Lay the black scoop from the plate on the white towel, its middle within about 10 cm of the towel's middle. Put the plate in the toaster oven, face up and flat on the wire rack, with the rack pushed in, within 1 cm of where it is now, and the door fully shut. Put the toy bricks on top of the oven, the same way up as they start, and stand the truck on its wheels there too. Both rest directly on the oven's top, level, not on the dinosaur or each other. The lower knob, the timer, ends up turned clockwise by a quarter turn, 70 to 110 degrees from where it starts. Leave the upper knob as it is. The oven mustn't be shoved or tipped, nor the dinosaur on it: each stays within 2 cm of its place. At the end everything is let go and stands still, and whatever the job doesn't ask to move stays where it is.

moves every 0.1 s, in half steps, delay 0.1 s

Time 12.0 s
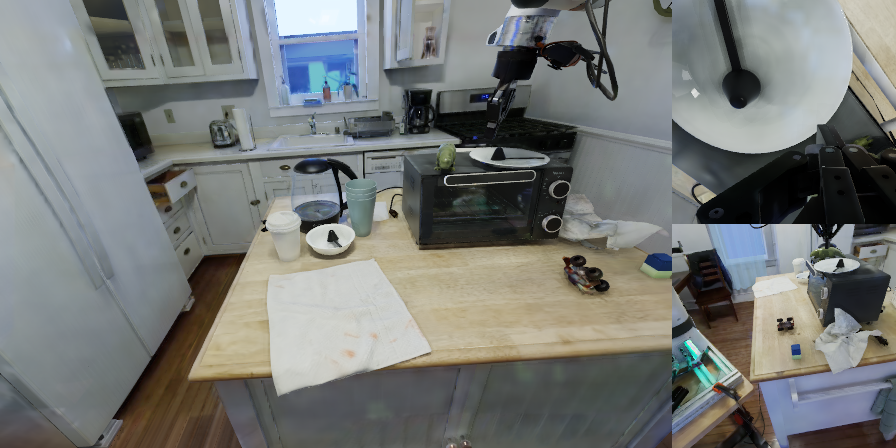C527 R588535415488599509434499425000e627446295

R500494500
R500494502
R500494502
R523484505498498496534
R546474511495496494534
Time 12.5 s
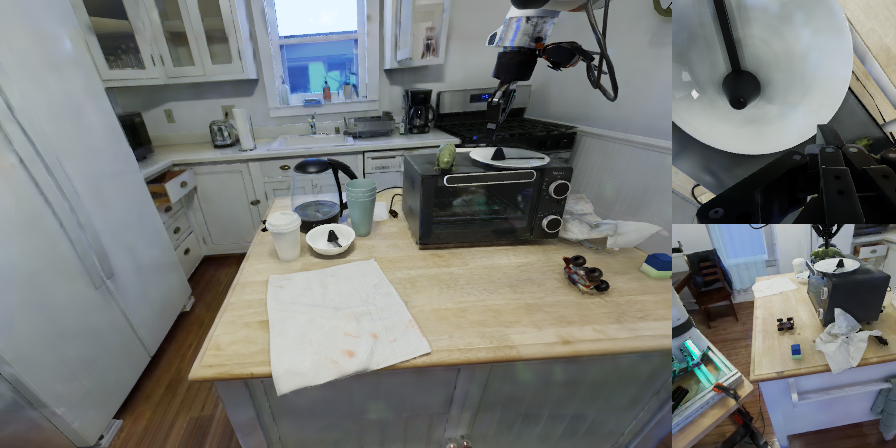C527 R588535415488599509434499424003e627446295

R572466516493492491532
R586464516490492487523
R587468518488492487514
R568476514490494487506
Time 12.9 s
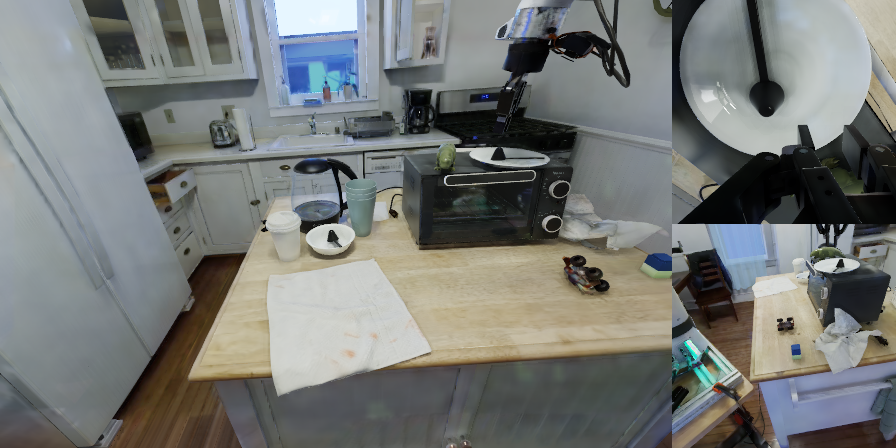C527 R598530417489599507437498422035e628446296

R556496514490492485500
R546512513490492483500
R540520514490492483500
R538520514490494483500
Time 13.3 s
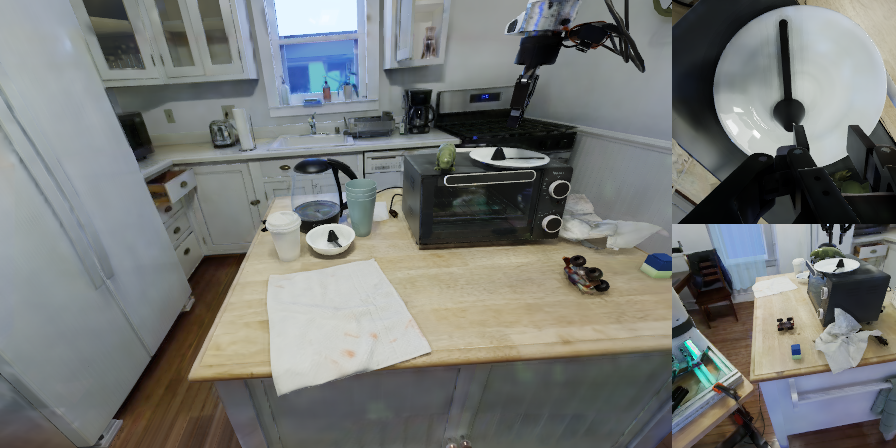C527 R603530418493600504440499420035e629447298

R536516512492494485500
R535512510492494485500
R535510508492496487500
R535508508492496487500
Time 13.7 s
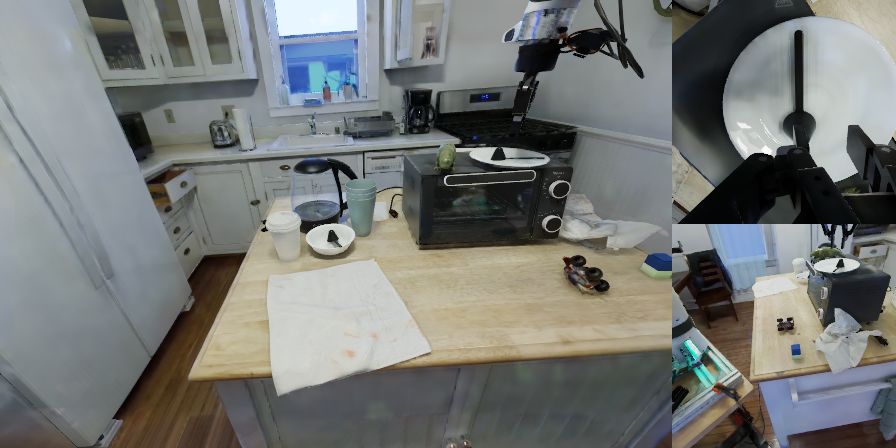C527 R606533419496600502442499419035e628448300

R533508508492496487500
R529504507493498489500
R523502505495498489500
R521498506495498491500
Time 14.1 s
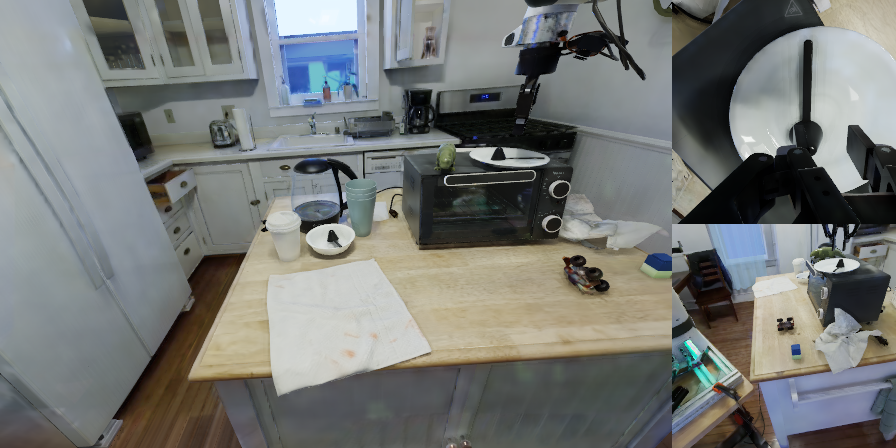C527 R608534419498600500443499418035e628449301

R519498504495500491500
R519496504495500491500
R519498504495500493500
R515498504497500492500
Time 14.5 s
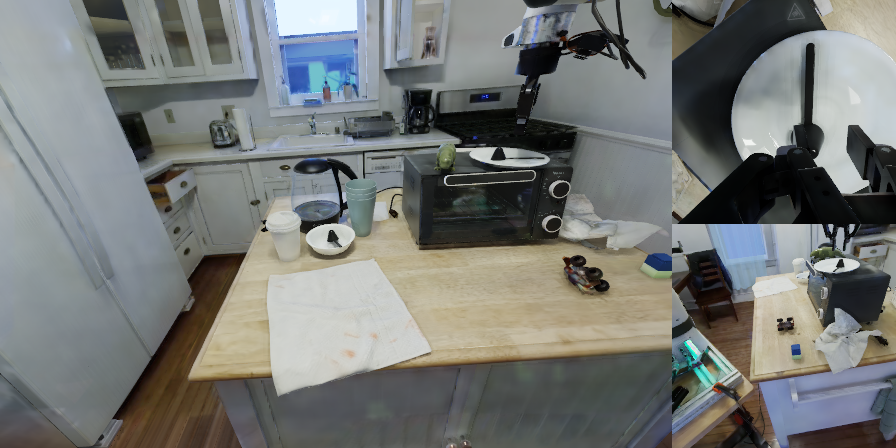C527 R609534419500600499443499417035e628449302

R509500505
R504500502
hold
hold
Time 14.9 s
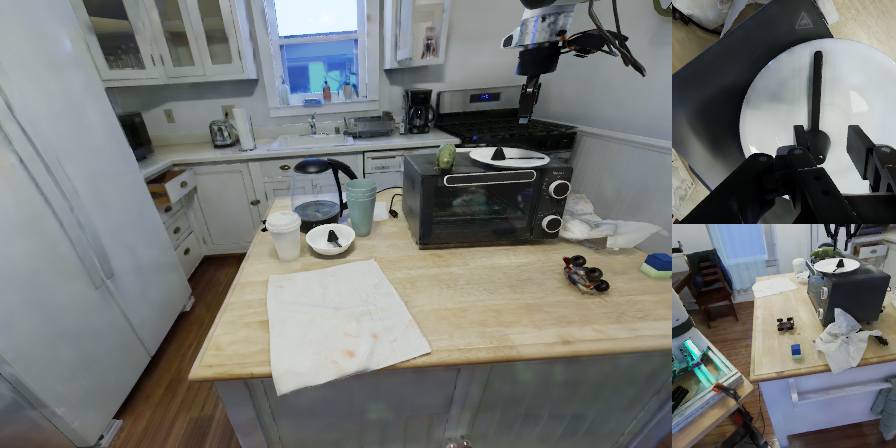C527 R610534420502600498444500417035e627450303

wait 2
R500528498
R500550496
R500558496
R498564498
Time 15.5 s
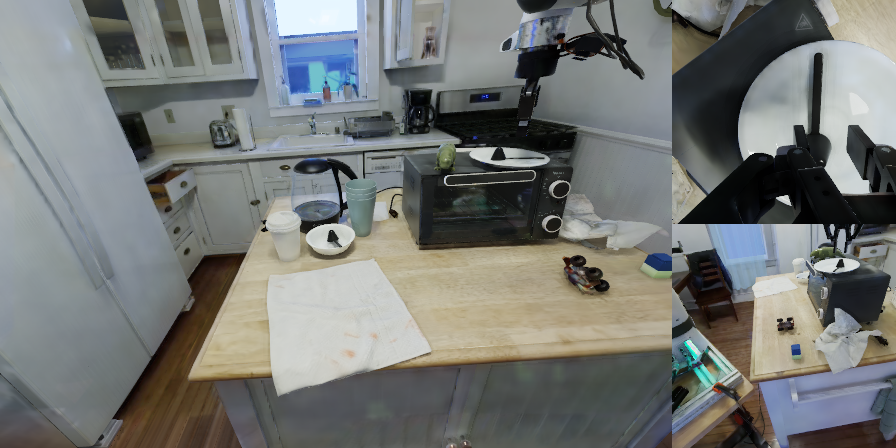C527 R611538419503600497444499417035e627450304

R498560500
R496552500
R494540501504500504500
R494534499504500504500
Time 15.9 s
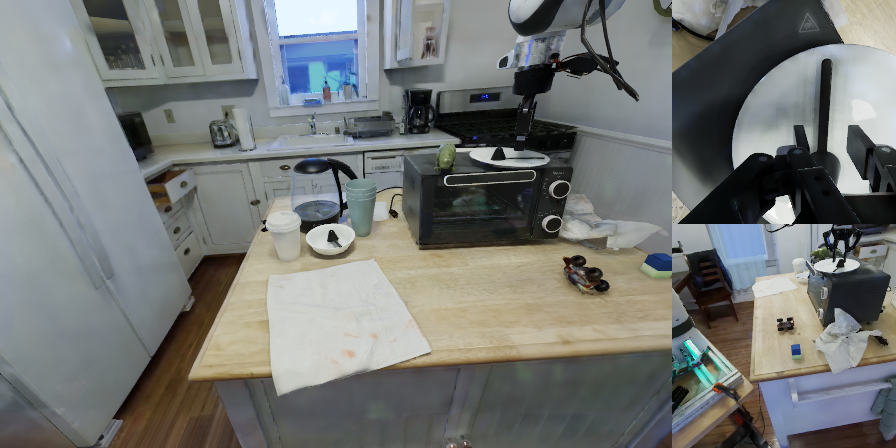C527 R611545419504600496444499417035e626452306

R492530499505500506500
R492526499505500506500
R492526499505500506500
R490526501505500506500
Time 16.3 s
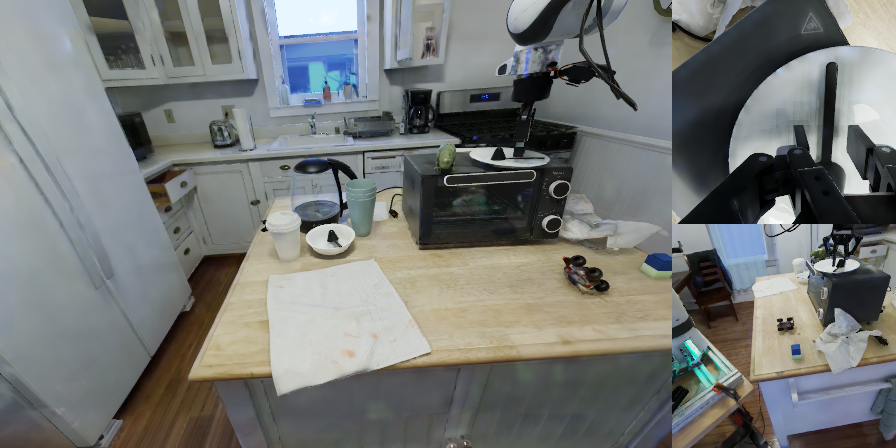C527 R612548419504600496443499418035e626452306

R490526501505500506500
R490524501505500506500
R490520499505500506500
R490514499505500506500
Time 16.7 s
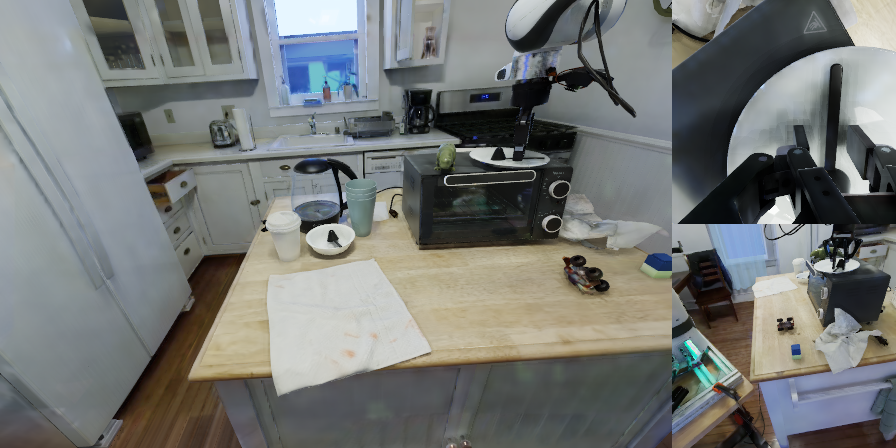C527 R612551419504600496443499418035e626453307

R490510499505500506466
R488508499505500506466
R488508499505500506468
R488508499505500506478
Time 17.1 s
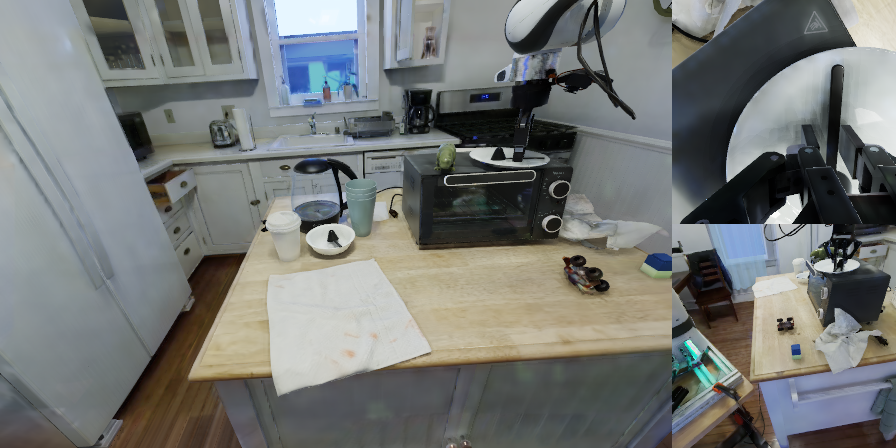C527 R612551420504600496444499417014e626453307

R490508497505500506487
R493508495503500506491
R495508493503500506491
R495508493501500506491
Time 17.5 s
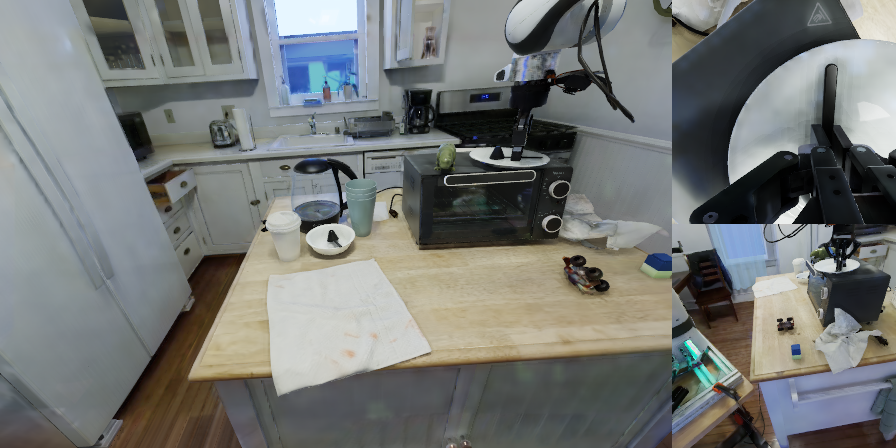C527 R611551420503600499444501417009e626452307

R495508493
R495508493
R495508493
R495508493
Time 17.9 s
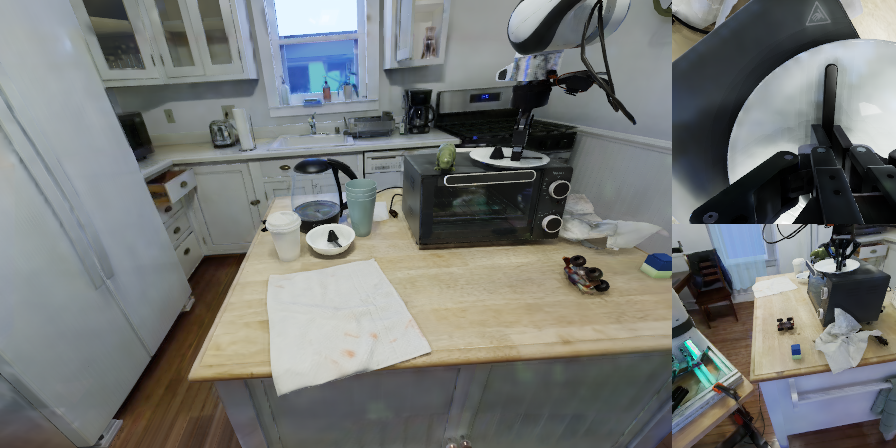C527 R611551420502600499443501418009e626452306

R495508493
R495506493
R495506493
R495506493
R495508493
R495508493
R495508493
R495508493
R497478492
R497448494
R477414478498494500491
R461384462498490500491
R443396446498488498491
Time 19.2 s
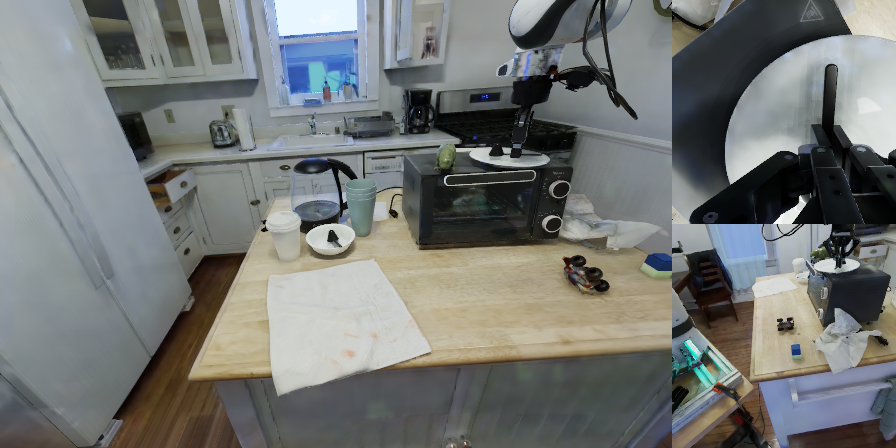C527 R608545419500600500444500417009e627450303

R434422435498488496491
R433452429497488494491
R457476443497494492491
R461492444497496492491
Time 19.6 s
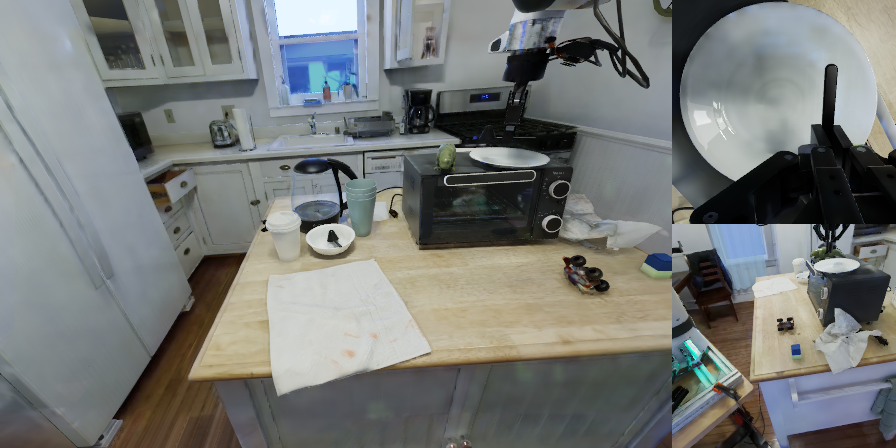C527 R596537411498600500450499414009e627447297

R459496444497496492491
R451500439499496492491
R462496452501496492491
R459498454501496494491
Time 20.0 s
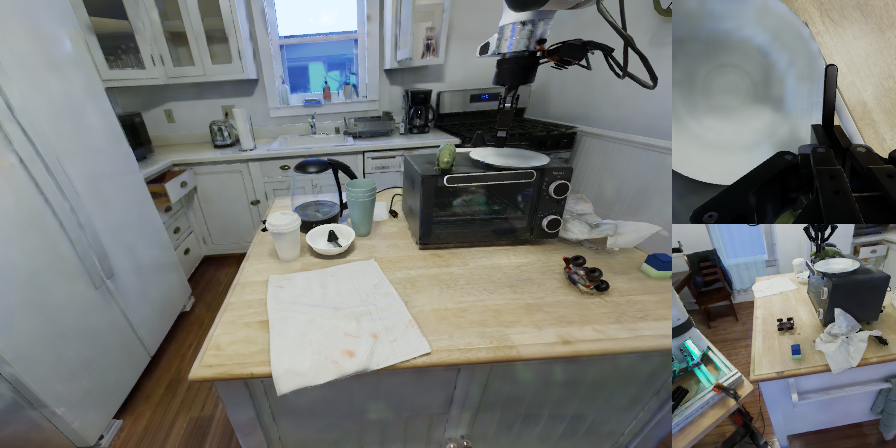C527 R587539403499600497452497412009e626445294

R455502455503496494491
R446506452503496494491
R460502464503498494491
R456506465503498494491
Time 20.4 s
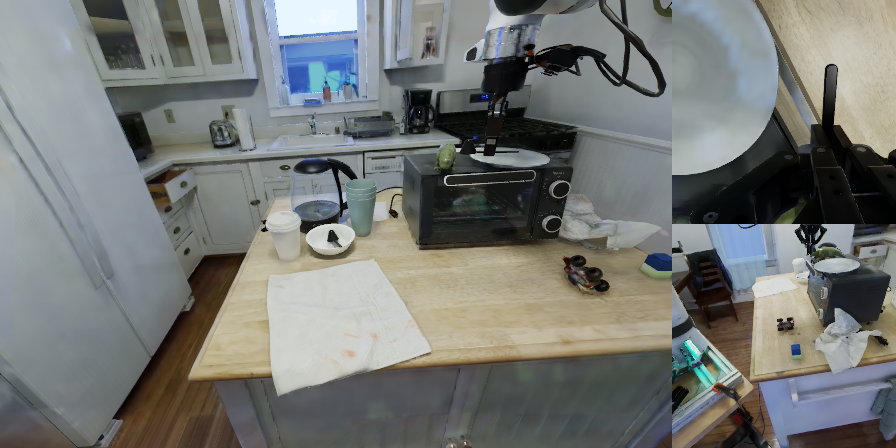C527 R578541396499600497454497411009e625444292

R454510465506498495491
R445516462506496495491
R458510471506498495491
R454512471503498494491
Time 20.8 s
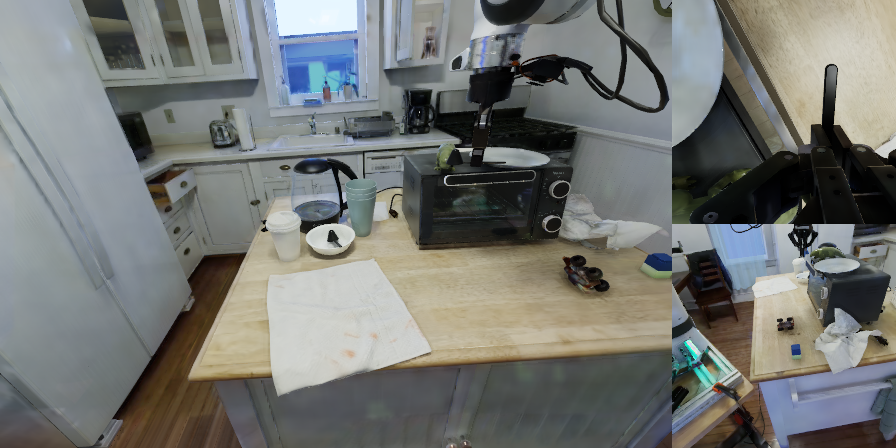C527 R569545390499600497456497410009e624444290

R453514473503498494491
R442520470503496494491
R456516481505496493491
R450524484505498493491
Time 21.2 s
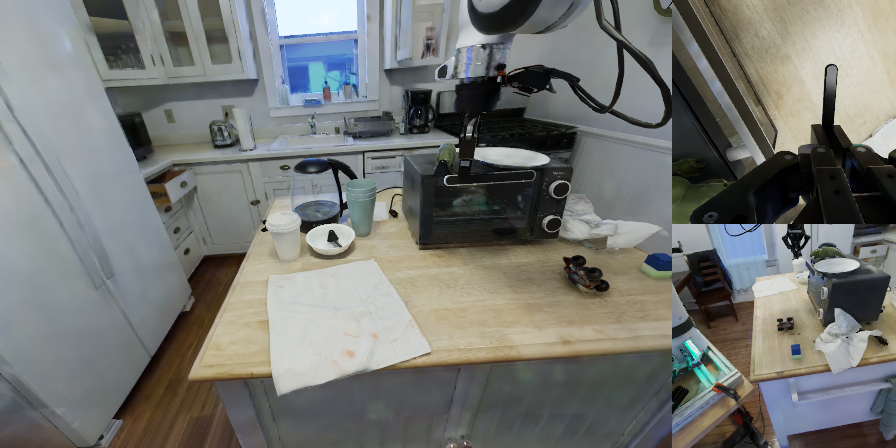C527 R561548384499600496458496409009e622445290

R446530486505498493491
R436536483504498496491
R451528492504498496491
R447530492503498494491
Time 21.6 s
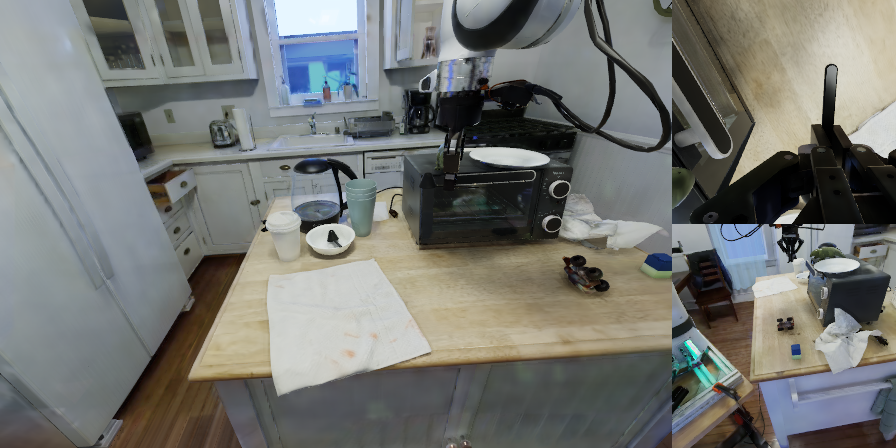C527 R552554379499600496459497409009e619446290

R443532491503496494491
R432536488506496495491
R443526496506498495491
R441528497506498495491
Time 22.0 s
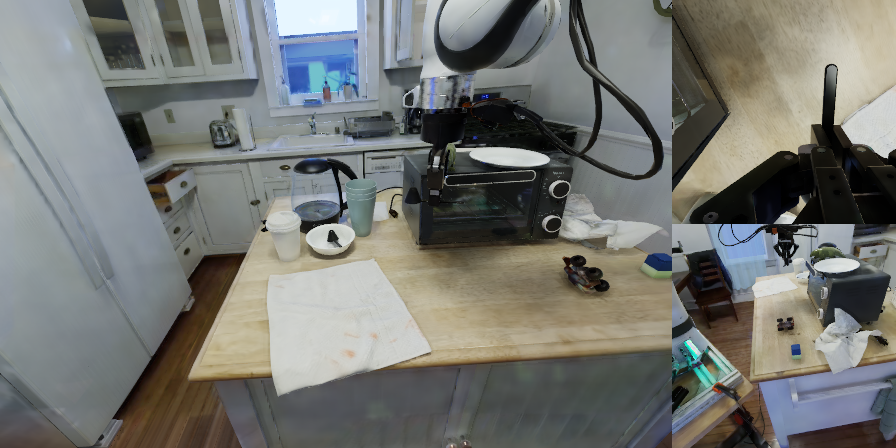C527 R543560374499600496461496408009e615447292

R437528497505498493491
R427532494505496493491
R440526501505496493491
R436528499504496496491
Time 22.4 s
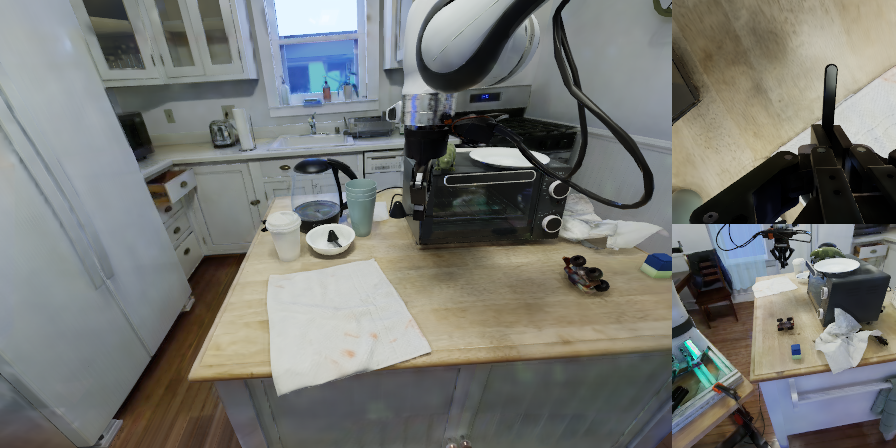C527 R534565369500600496463496407009e611450293

R432532500504496496491
R423536497506496495491
R436528501506498495491
R433532498506498495491
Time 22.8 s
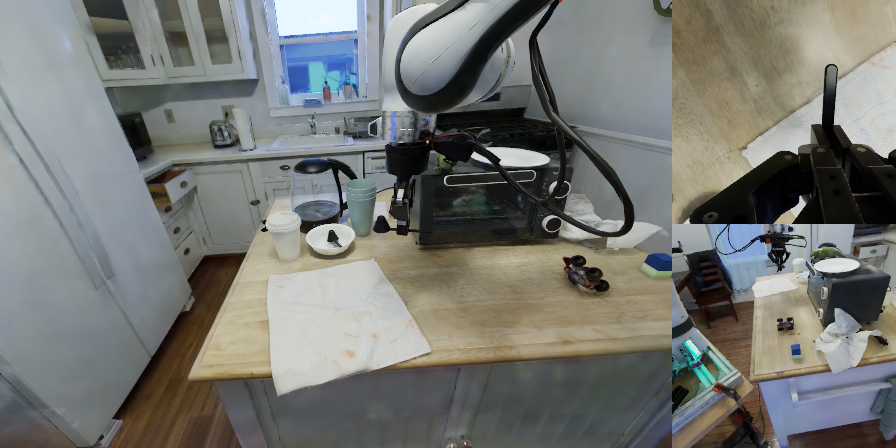C527 R525570365500600496464496407009e606453295

R431534498506496495491
R423538495506496495491
R438530501506496495491
R436538501506496495491
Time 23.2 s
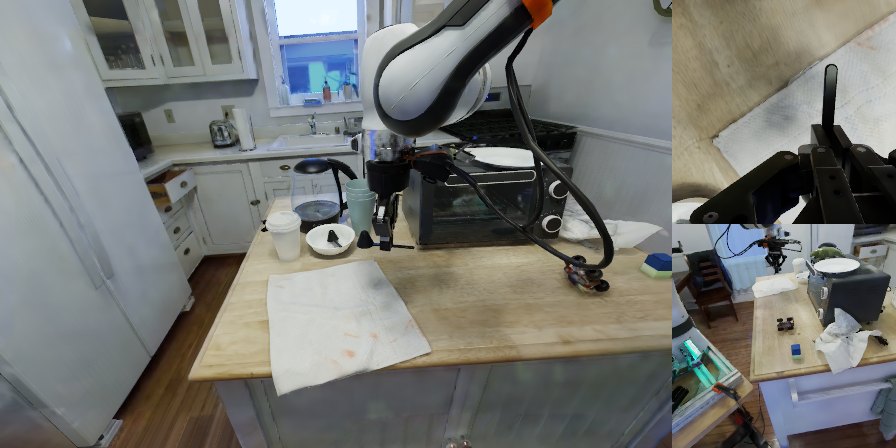C527 R517576360499600496466496406009e601457296

R436544501507496495491
R427552498507494495491
R440542503507496495491
R444552504506494495491
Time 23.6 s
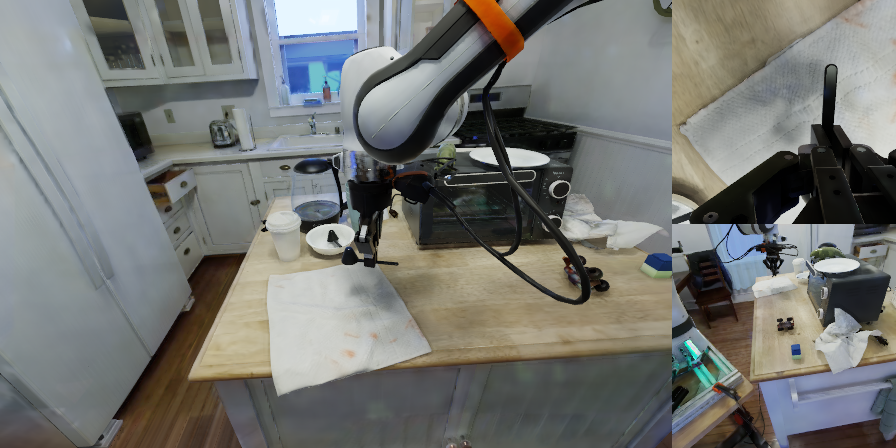C527 R509583356500600496469496405009e596461298

R453556509506494495491
R457558511506494495491
R463548514507496495491
R472542517507496495491
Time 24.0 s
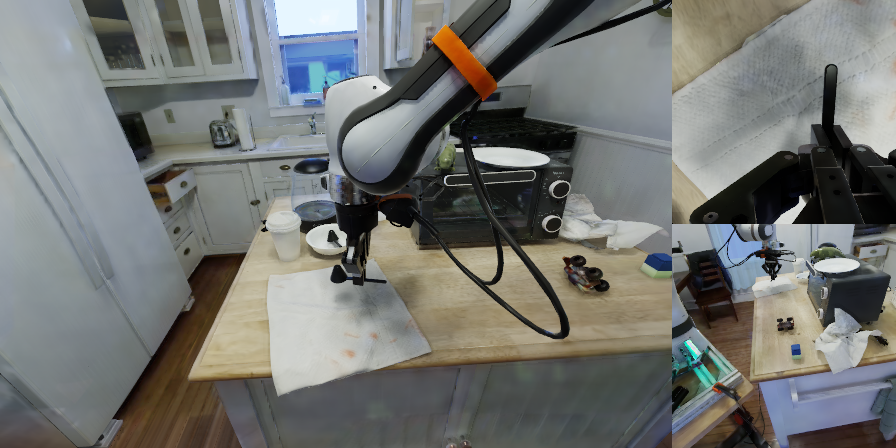C527 R504591354500600496471496404009e591466299

R478536521507498495491
R483530524507498495491
R487528524507498495491
R489524523506498497491
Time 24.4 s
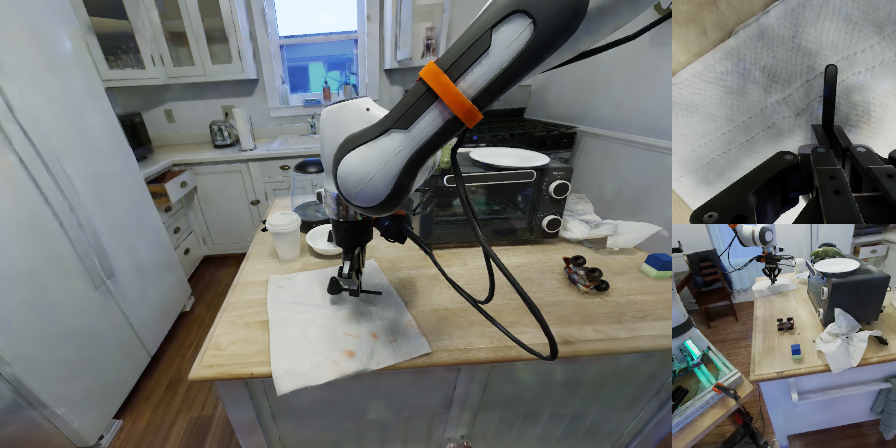C527 R503596354500600496472496404009e589469301

R489516523506500497491
R489514523506500497491
R491512523506500495491
R491512523506500495491
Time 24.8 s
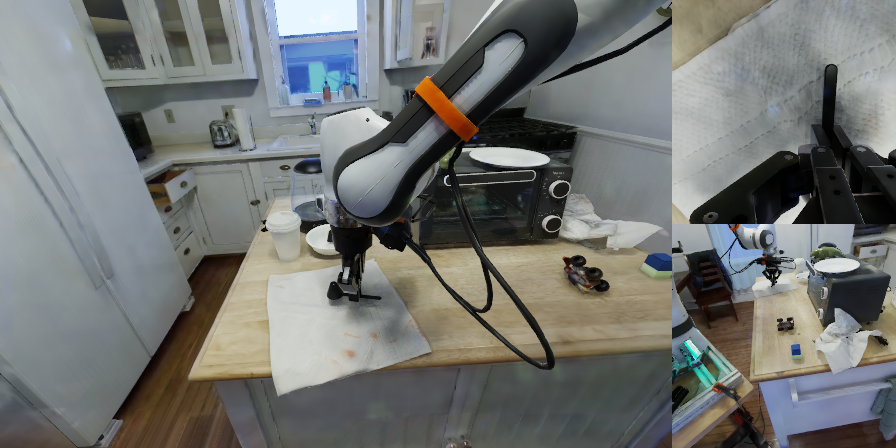C527 R502599354500600496472496404009e588471301

R491512523506500495491
R491510523507500495491
R491510523508500497491
R491506523508498497491
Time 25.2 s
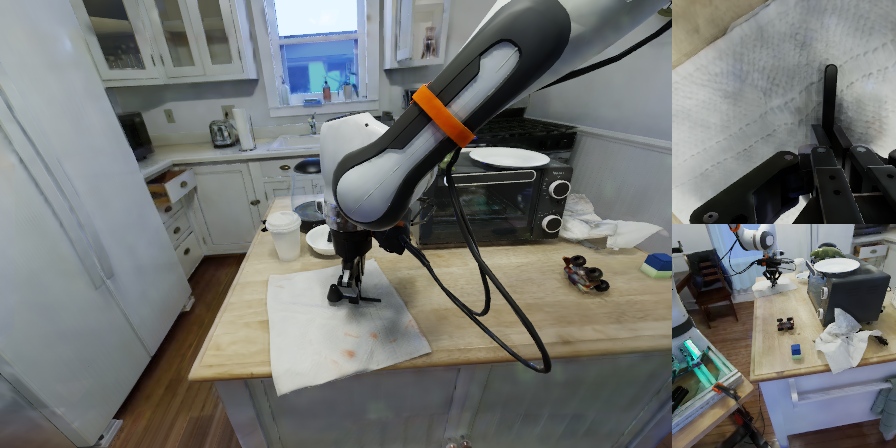C527 R502600354500600496472496404009e587472302

R492504521507498495491
R494500521506498495491
R492500521506498495491
R492500521506498495525
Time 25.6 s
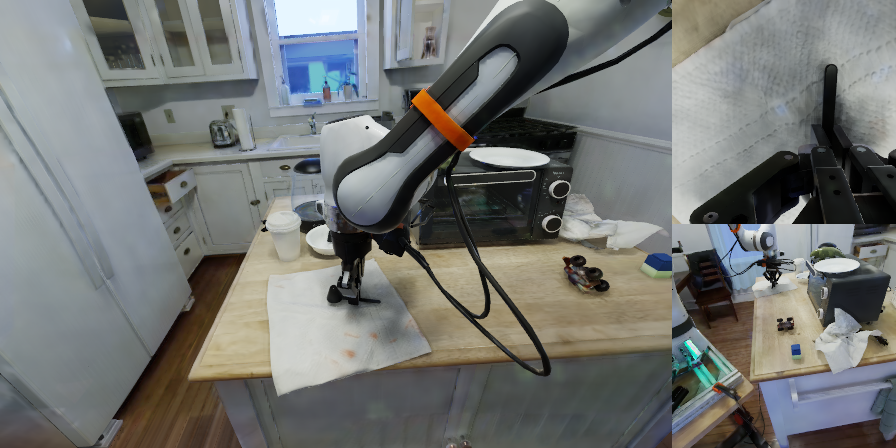C527 R502601354500600496472496404009e587473302

R492500521506498495525
R494500519506500495525
R499500512504500496516
R503500506502500496508
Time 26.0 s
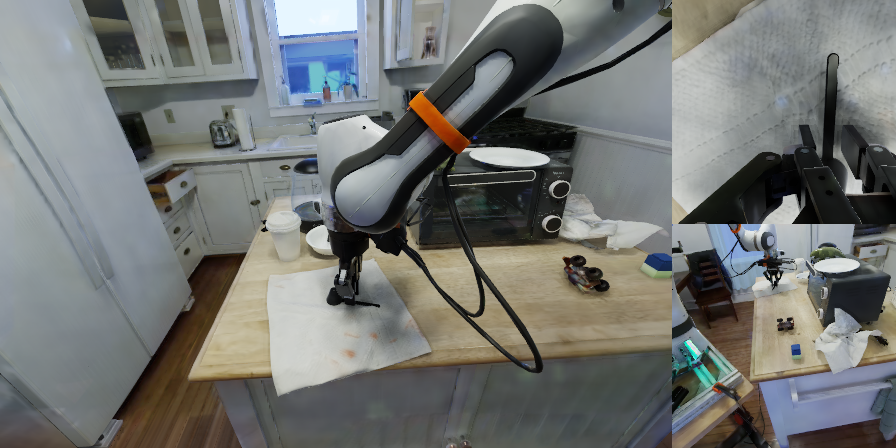C527 R501601357500600499473499404035e586473302

R504500502
R504498500
R504498500
R504498498
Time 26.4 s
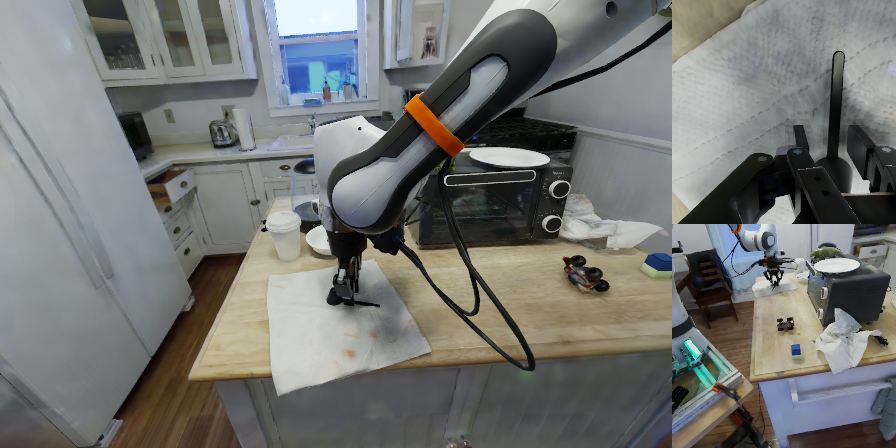C527 R501601357502600499473500404035e586474302

hold
hold
hold
hold
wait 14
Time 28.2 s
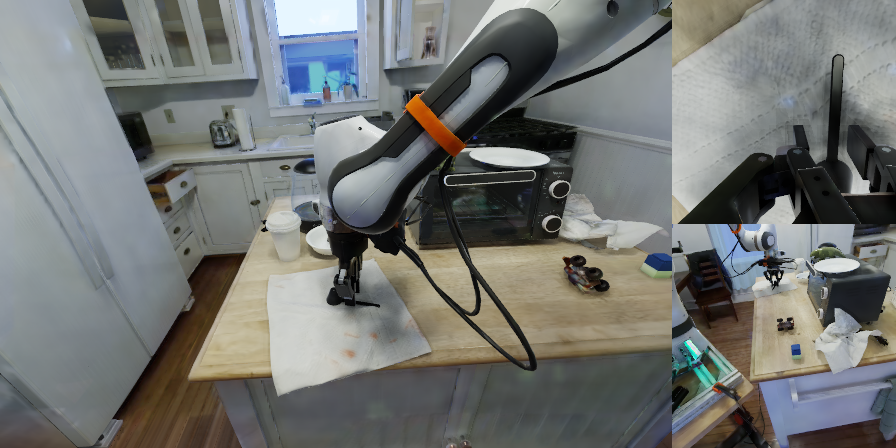C527 R501601357502600499473500404035e586474302

hold
hold
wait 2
R498470500
R498440502
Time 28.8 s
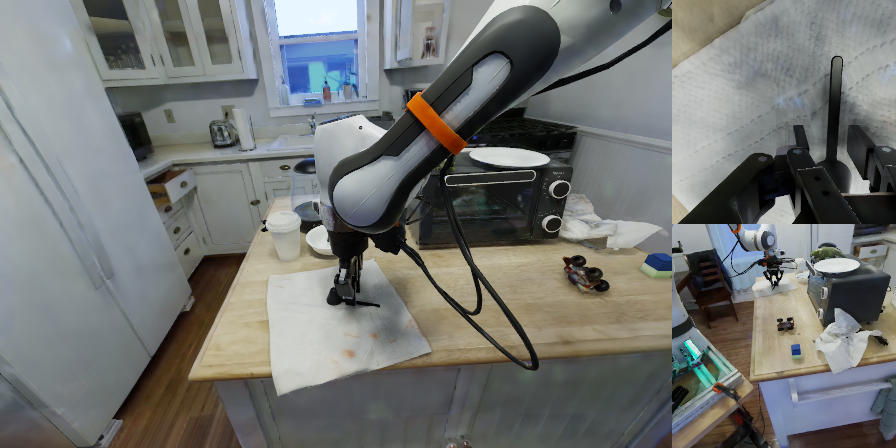C527 R501600357502600499473500404035e586473301

R516406502498516498540
R536384502494530497540
R567402504491536495540
R587426506489538495540
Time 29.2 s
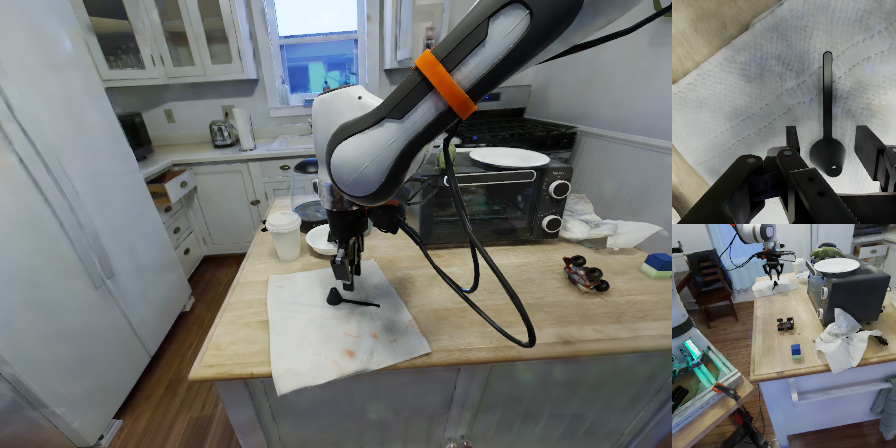C527 R503587358503600499463500407054e590467299

R602454508490536497534
R579478503492526497526
R580488499492524499517
R582492499492524499509
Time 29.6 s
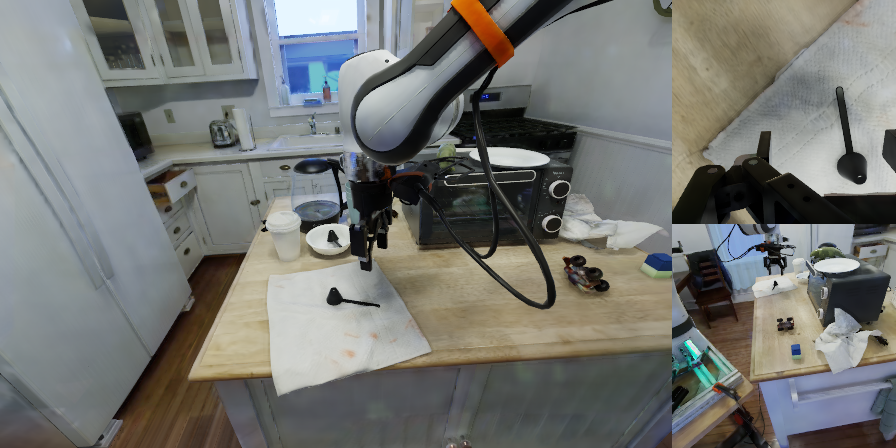C527 R516581360504600496450499413088e597460297

R591492500492526499500
R571492502494522501500
R573492506494522501500
R575494505494522503500
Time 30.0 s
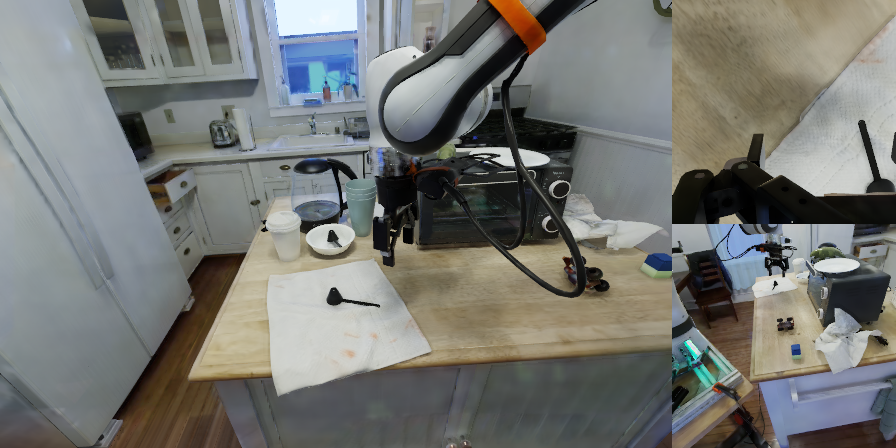C527 R528580361506600493441498419089e602456296

R586496508494524503500
R567496508496520502500
R568494510496520502500
R569494508496522504500
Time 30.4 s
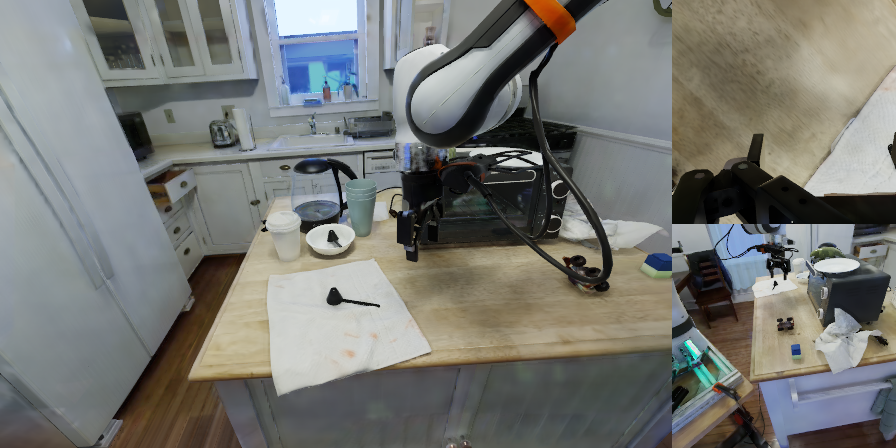C527 R541580362507599490433497426089e607452295

R578494509496524504500
R563494509498520504500
R566494511498520504500
R568492512498522504500
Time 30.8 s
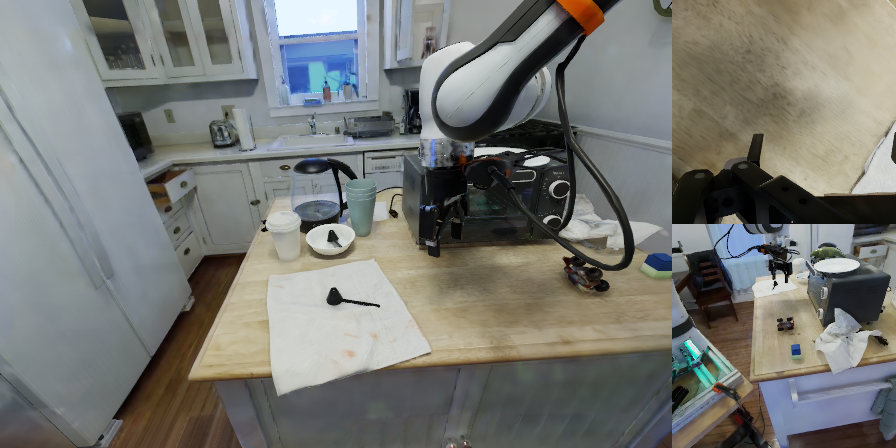C527 R552580364507599487426497433089e612450294

R578492513498524502500
R562492513498520504500
R564492513498520504500
R568490512498522504500
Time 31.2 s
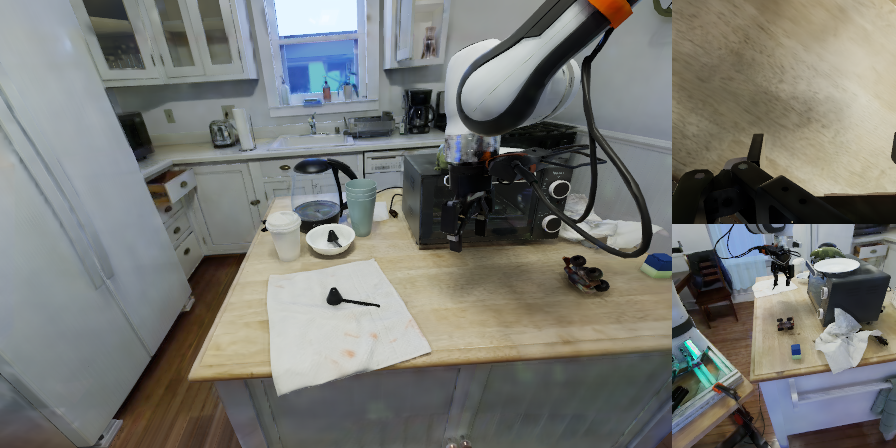C527 R564579365507599485420497441089e616447293

R578490513498524502500
R560490513498520502500
R564488513498520502500
R566486513498522502500
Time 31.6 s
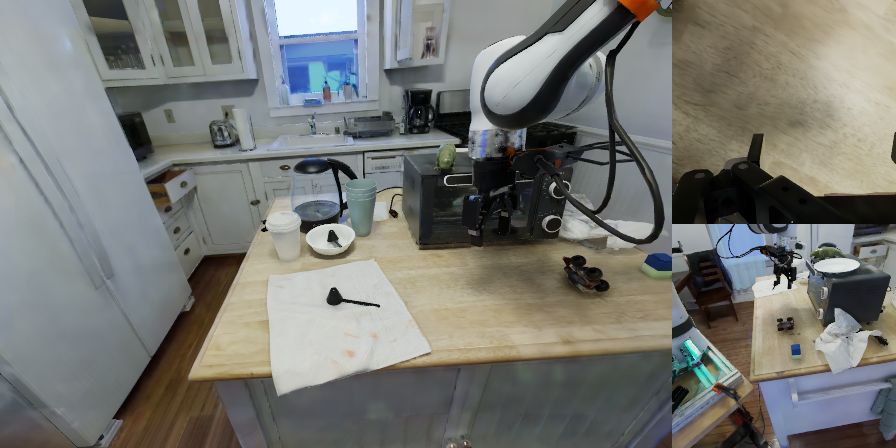C527 R576578367506598484414497449089e620446291

R578486511498524502500
R561486509498520502500
R566484511498520502500
R570482510498522502500
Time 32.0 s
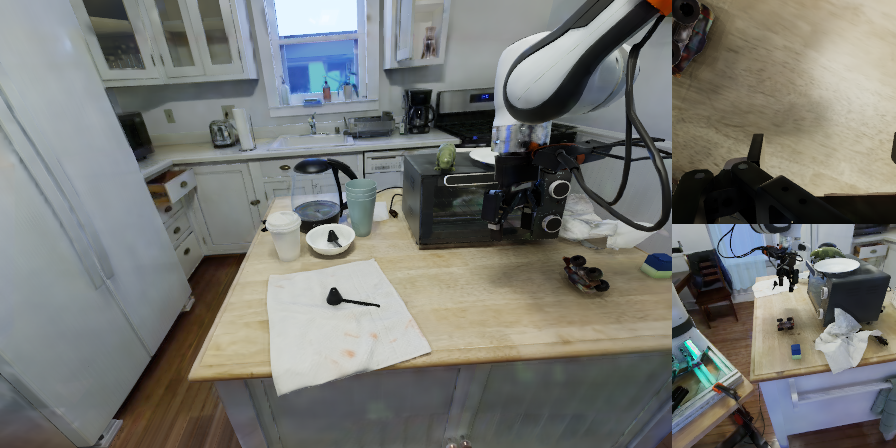C527 R587577368505598483409497458089e624444290

R580482511498524500500
R566484511498518500500
R570484510498520500500
R574484510496522500500
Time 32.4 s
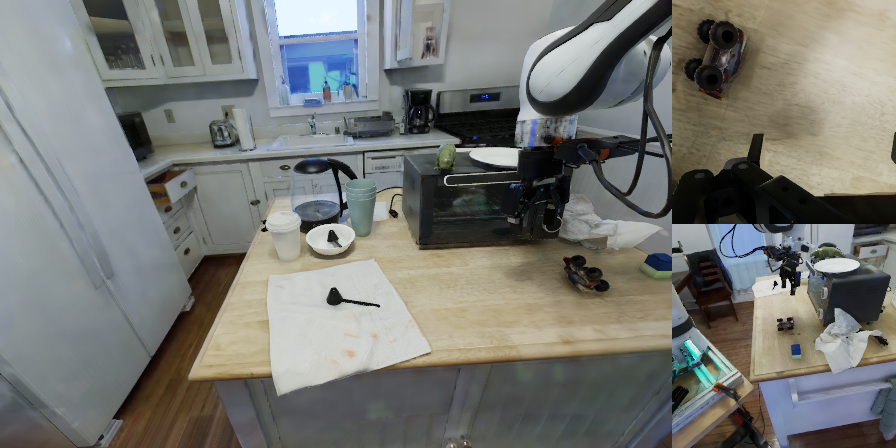C527 R598576369503598482405497467089e628443289

R586484510496524498500
R570486510498520500500
R572492510498522498500
R571498508498524498500
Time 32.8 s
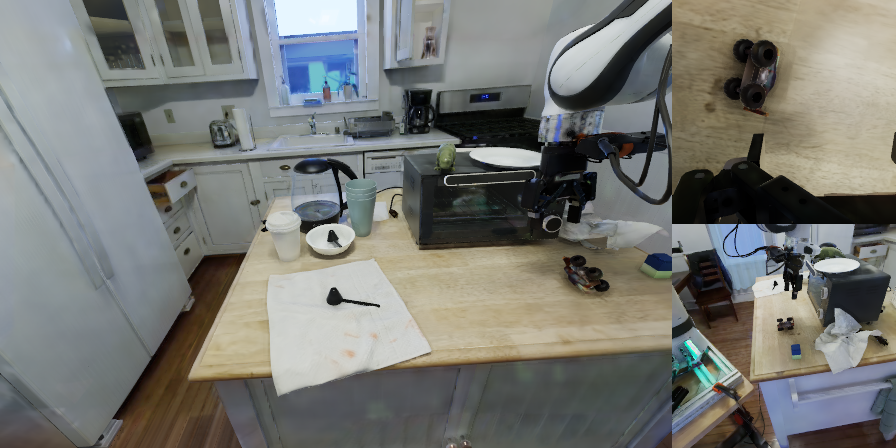C527 R609575370502598481402497478089e631442288

R573500508498526498500
R567502508498522498500
R551510506498522498500
R535516504500520498500
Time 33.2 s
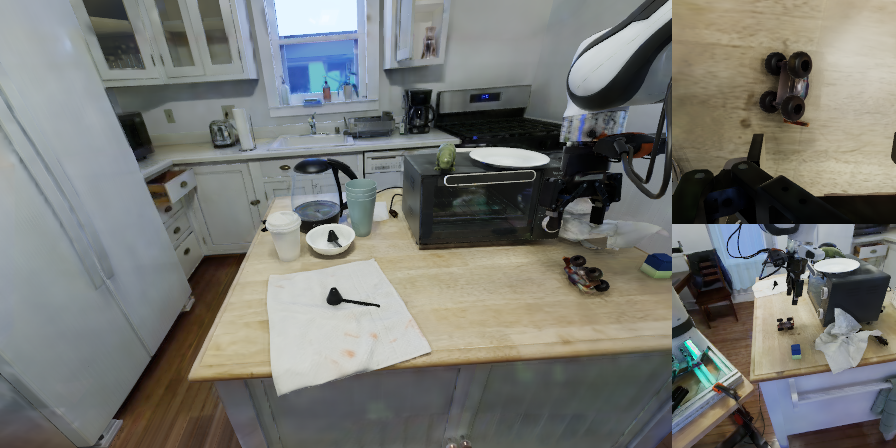C527 R620577370501598479401498490089e633442288

R523520505500518498500
R515522508502516500500
R512522515502514500500
R512524517502512500500
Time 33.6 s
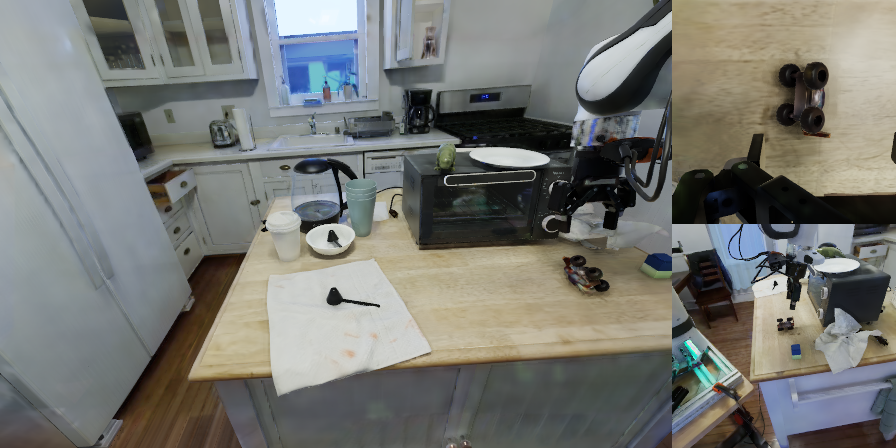C527 R623579368500598478400500497089e634442288

R510524519502512500500
R510526521502512500500
R510524521502512502500
R506520521502510502500
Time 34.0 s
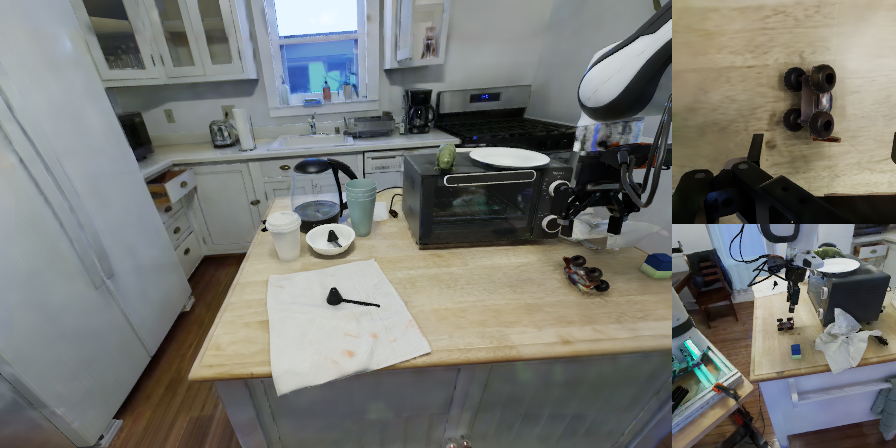C527 R625581367500597477400501502089e634442289

R505514522504506502500
R501510522
R501508522
R501506522
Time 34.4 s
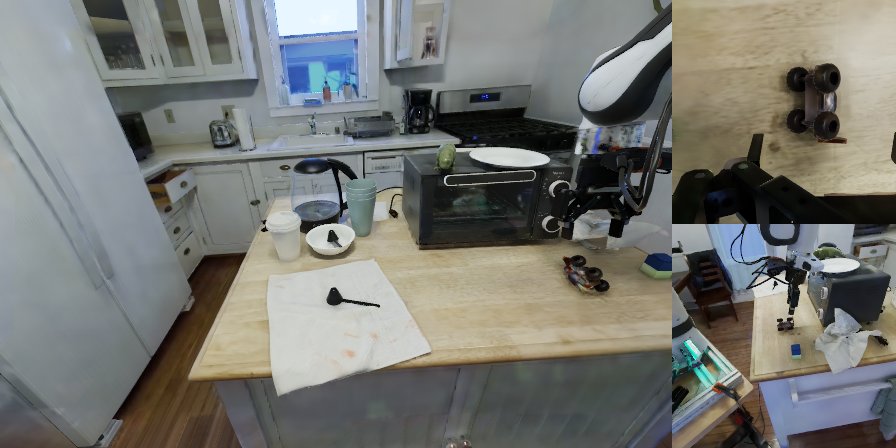C527 R625582367500597478400500504089e634443290

R499506522
R500506520
R500504516
R499502512
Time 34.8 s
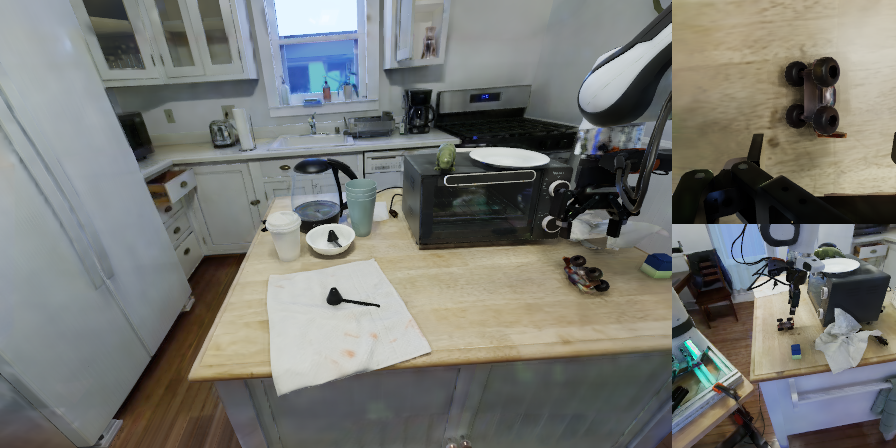C527 R625583369499598479400500505089e634443291

R499500510
R499500506
hold
hold
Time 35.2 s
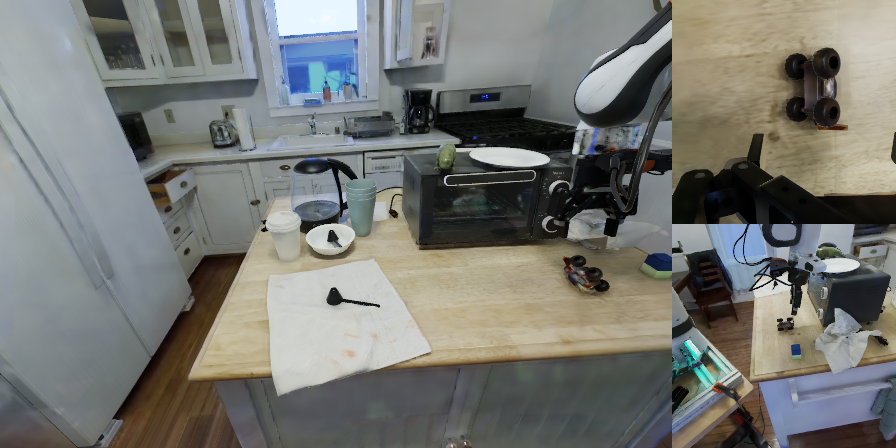C527 R625583371499598480400500505089e633443292

hold
R500498496
R500498496
R500498496
R500498496
R500498496
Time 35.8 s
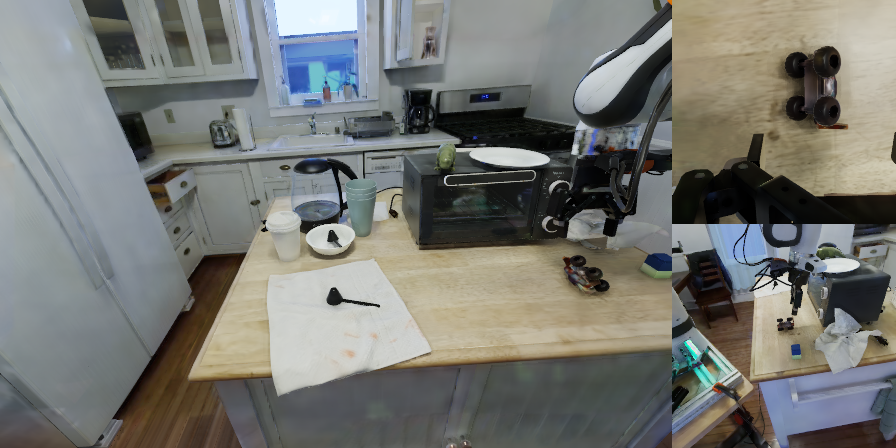C527 R625583371499598479400500505089e633443292

R500498496
R500498496
R500498496
R500498496
R500498496
R500498496
R500502496
R500506496
R499512494
R501518494
R501530492
